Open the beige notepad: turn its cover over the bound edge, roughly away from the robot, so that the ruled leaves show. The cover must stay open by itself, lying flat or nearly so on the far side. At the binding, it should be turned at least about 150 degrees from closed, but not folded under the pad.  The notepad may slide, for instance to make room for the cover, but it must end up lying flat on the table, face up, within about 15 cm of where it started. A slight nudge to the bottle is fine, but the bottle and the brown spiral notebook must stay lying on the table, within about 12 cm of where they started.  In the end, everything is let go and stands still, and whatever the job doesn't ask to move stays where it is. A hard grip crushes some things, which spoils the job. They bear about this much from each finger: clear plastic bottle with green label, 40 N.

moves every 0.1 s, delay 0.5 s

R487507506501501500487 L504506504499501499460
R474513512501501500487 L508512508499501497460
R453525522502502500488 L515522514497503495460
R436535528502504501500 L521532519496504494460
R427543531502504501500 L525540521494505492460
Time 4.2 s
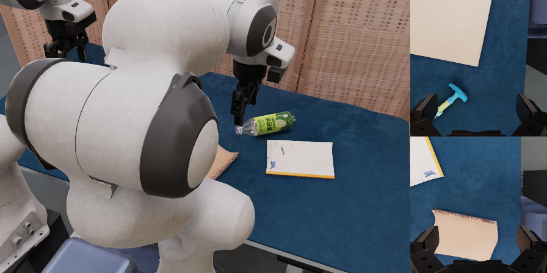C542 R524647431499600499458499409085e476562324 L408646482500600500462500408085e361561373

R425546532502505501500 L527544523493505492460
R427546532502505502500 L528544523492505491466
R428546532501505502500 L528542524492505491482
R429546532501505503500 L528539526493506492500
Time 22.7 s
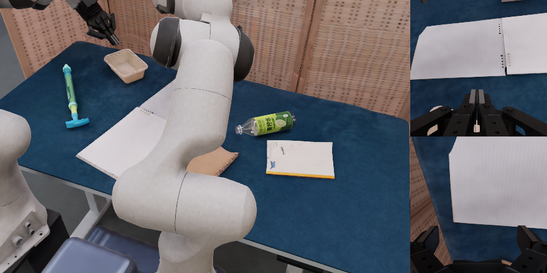C542 R488674560493598518445511417085e499602430 L421667558558578476445515418001e382577461

R500493492
R500497495
R500501498
R500503500
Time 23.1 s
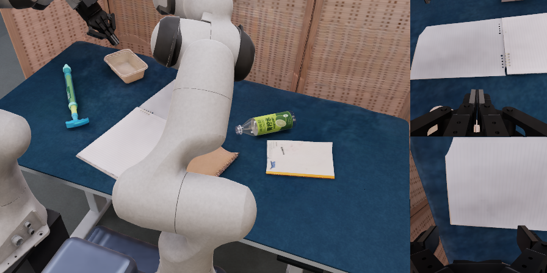C542 R488674559493598517445510417085e499600429 L421667558558578476445515418001e382577461

R500503501
R500502502
R500500503
R500500503
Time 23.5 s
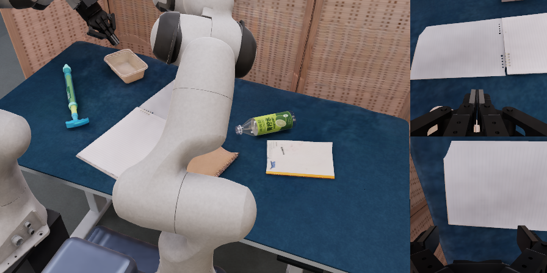C542 R488672557494599515446510417085e499598428 L421667558558578476445515418001e382577461

R500500503
R500500503
R500500503
R500500503
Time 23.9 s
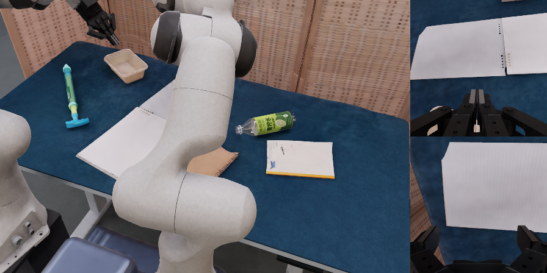C542 R488672556494599515446509417085e499597428 L421667558558578476445515418001e382577461

R500500503
R500500503
R500500503
R500500503
R500500503
R500501502
R499501502
R499502502
R499502501
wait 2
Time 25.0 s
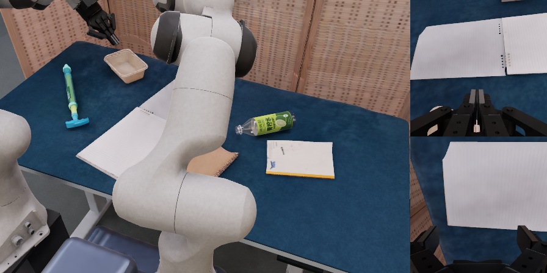C542 R488672557494599516445510417085e499598428 L421667558558578476445515418001e382577461

hold
hold
hold
hold
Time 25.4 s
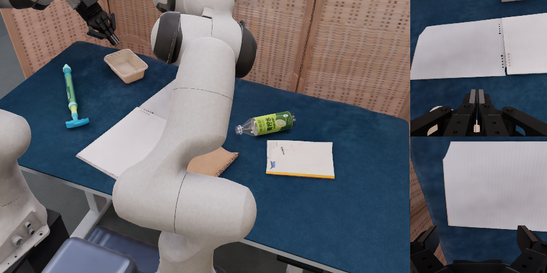C542 R488673557493599516445509417085e500598428 L421667558558578476445515418001e382577461

hold
hold
hold
hold
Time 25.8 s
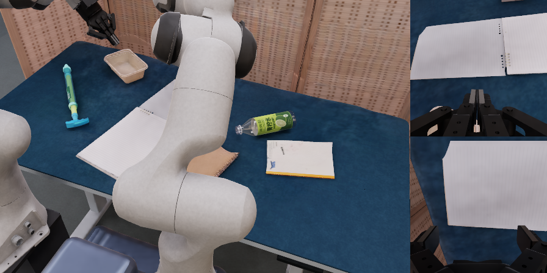C542 R488673557493599516445509417085e499598428 L421667558558578476445515418001e382577461

hold
hold
hold
hold
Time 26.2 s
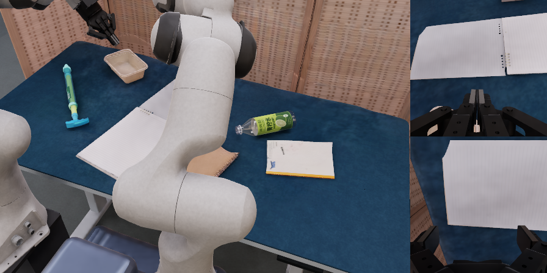C542 R488673557493599516445509417085e499598428 L421667558558578476445515418001e382577461

hold
hold
hold
hold
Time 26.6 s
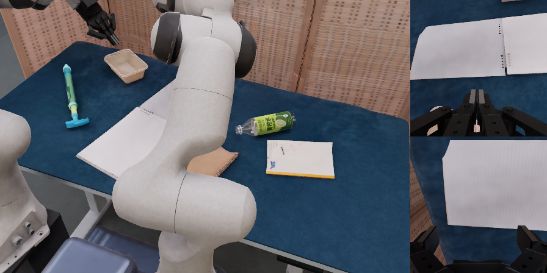C542 R488673557493599516445509417085e499598428 L421667558558578476445515418001e382577461

done
